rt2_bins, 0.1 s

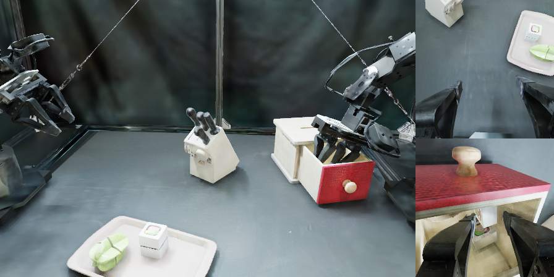R 88 -244 61, -10 36 -93, -31 87 38, 31. L 16 291 182, 6 -76 -65, -100 -9 1, 69. Camera -583 -35 416, 92 6 -40, 7 -100 0

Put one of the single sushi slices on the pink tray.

0 128 128 126 127 126 136 135 128 128 128 128 128 128 0
